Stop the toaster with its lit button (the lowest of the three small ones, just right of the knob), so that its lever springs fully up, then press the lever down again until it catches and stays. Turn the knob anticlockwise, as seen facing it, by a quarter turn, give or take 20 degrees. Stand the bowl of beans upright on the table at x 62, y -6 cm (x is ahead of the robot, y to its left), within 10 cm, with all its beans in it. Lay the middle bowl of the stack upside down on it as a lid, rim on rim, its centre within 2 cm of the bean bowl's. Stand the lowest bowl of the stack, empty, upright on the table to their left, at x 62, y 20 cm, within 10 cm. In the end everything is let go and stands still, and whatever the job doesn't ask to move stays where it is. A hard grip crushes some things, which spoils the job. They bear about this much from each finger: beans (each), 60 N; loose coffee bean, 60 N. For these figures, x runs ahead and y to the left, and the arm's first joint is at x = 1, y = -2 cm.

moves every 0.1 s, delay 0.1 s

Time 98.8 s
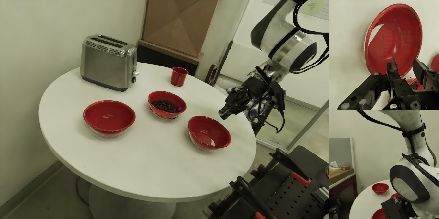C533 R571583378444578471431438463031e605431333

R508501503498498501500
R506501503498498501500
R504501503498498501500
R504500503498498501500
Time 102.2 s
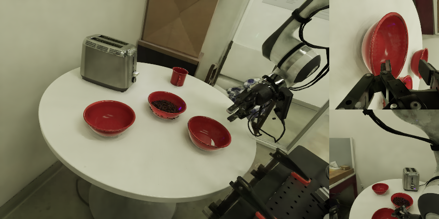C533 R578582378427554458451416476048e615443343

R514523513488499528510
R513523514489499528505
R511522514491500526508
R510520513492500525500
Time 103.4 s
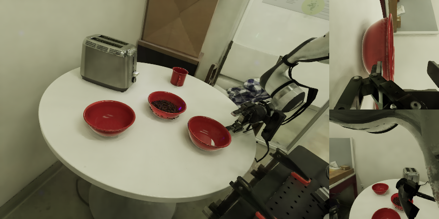C533 R581589380414512450489401496071e630477355

R489504495502501503500
R490505496502502502500
R492505497502502502500
R494505498502502502500
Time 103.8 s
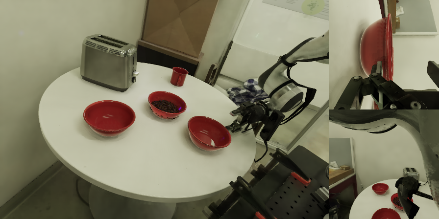C533 R579589379414511449489401497071e630477356

R495505500503502502500
R496505500503502502500
R496505500503502502500
R496505500502503502500
R497504500502503502500
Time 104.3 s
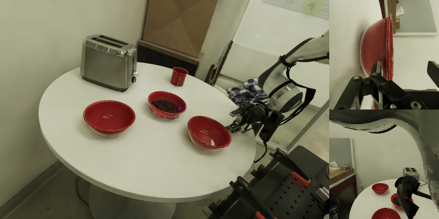C533 R578589379414511449490401496071e630477356

R498502501
R499501502
R500500502
R501500502
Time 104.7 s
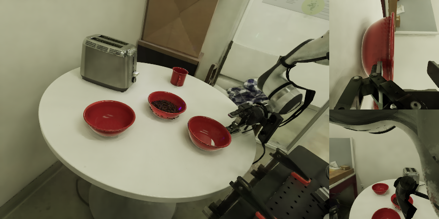C533 R577590378413511451491401495071e630477356

hold
hold
hold
hold
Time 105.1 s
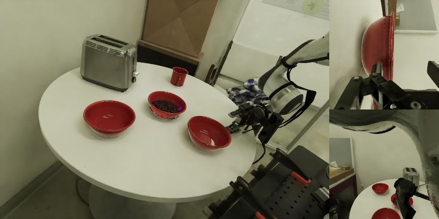C533 R578590379413510452491401495071e630477355

hold
R500500500500499499460
R500500500500499499460
R500500500500499499460
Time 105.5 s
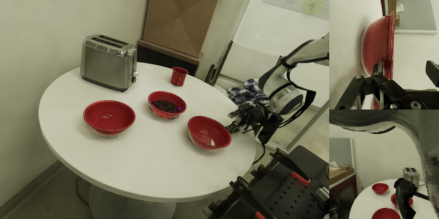C533 R578590379413510452491401495062e630477355

R500499500500499499460
R500499500499499500460
R500498500499499500463
R500498500499499500473
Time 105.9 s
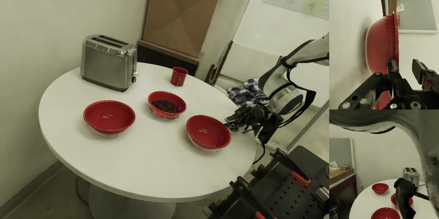C533 R578590379413510452491401495023e630477355

R500498500499499500483
R501498500499499500492
R501498500499499499495
R501492500499499500495
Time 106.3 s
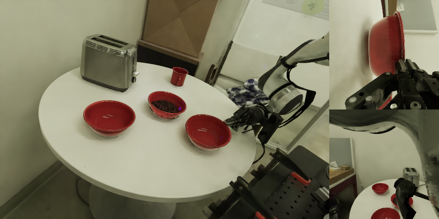C533 R578590379413510452491401494006e630477355

R501486499498499502495
R501477499498499503495
R501469498497499505495
R502467499497500505495
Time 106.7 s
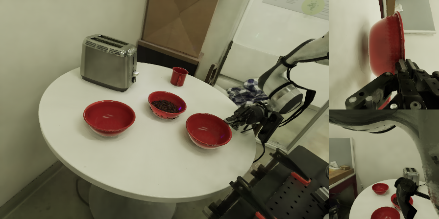C533 R577587379413508451493400496006e630477355

R502467499497500504495
R502475498498501503495
R502482497498501502495
R502487495
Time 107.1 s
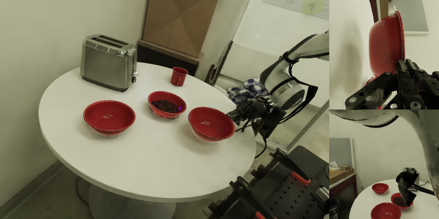C533 R577582380414506450495400497006e630475355

R501489494498501502495
R501489494
R502490495
R502491496
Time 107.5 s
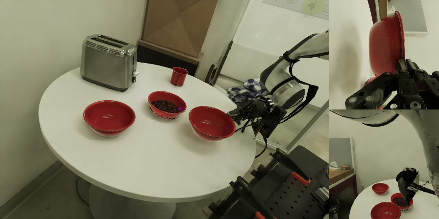C533 R577581380414505450496400498006e630474355

R501493498
R501495499
R500497499
hold
